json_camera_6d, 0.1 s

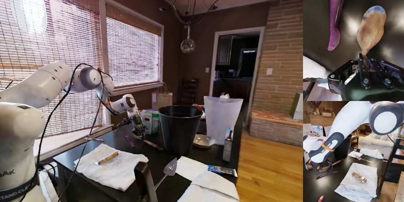R -61 275 1089, 37 92 -17, 69 -15 71, 13. Camera 533, 1 -98 -22
{"arm": {"position": [-0.061, 0.275, 1.089], "rotation": [-0.622, 0.375, 0.688, 0.693, -0.147, 0.706], "gripper": 0.013}}

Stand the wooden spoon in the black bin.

{"arm": {"position": [-0.078, 0.219, 1.064], "rotation": [-0.585, 0.380, 0.716, 0.724, -0.153, 0.673], "gripper": 0.000}}
